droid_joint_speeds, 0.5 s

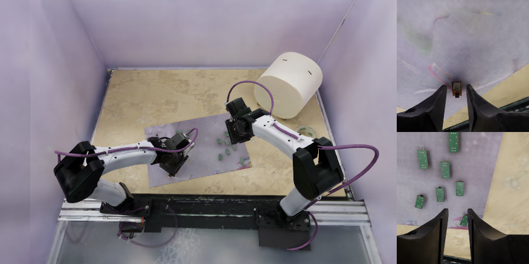R joints 33 95 66 -40 4 12, 291 -122 78, 33 13 -93, 34 -94 -1, 25. L joints -47 82 40 -35 -5 -16, 159 139 20, 20 -11 -97, -52 -85 -1, 25. Camera -139 -23 915, 48 7 -87, 8 -100 -3

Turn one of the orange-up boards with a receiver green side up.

[0.00, 0.00, 0.00, 0.00, 0.00, 0.00, 0.38, 0.00, 0.00, -0.01, 0.00, 0.00, 0.00, 1.00]
